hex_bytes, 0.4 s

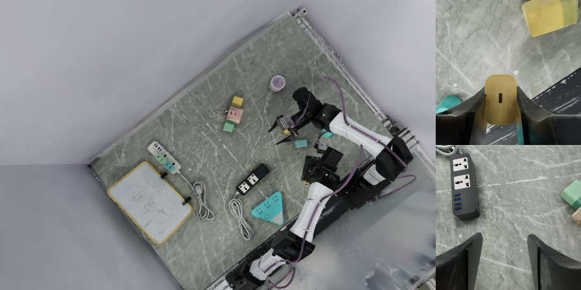R 220 1210 125, -79 35 -51, -53 5 85, 53. L 366 1271 -27, 7 99 15, 98 -5 -17, 28. Camera 1347, 0 100 8, 100 0 0

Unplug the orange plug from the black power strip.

8077FE8108027FB7F46F17CB7EDA1B81B7E87F8DD8
